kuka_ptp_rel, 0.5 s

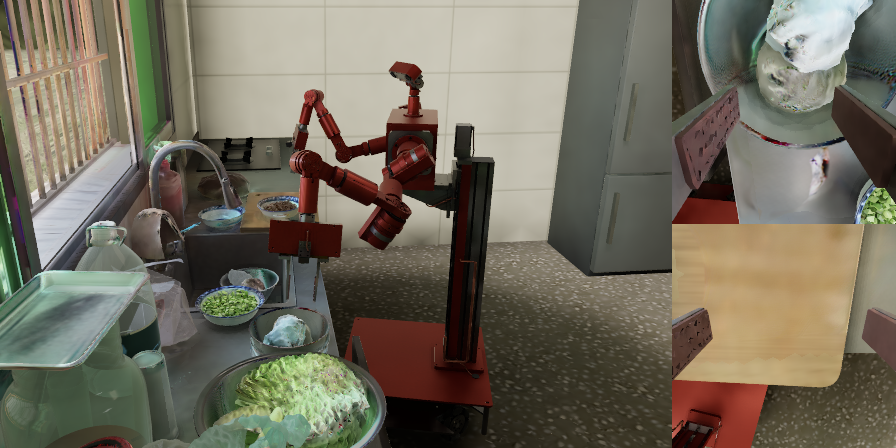R joints 166 -103 -74 -76 -23 134 -28, 551 -266 158, 25 7 -96, 27 -96 0, 94. L joints -55 -6 23 -76 -62 111 -72, 266 898 166, 4 27 -96, 98 17 9, 55. Torso joints 589. Base. Head 31 46. Camera -2 2092 784, 15 -93 -34, -99 -15 0

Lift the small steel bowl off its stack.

L: PTP_REL {A1 -6.54, A2 -9.99, A3 -23.04, A4 14.03, A5 8.94, A6 1.90, A7 36.32}
L: GRIP(34.7)
SET_base({forward 0.0, left 0.0, turn_left 0.50})
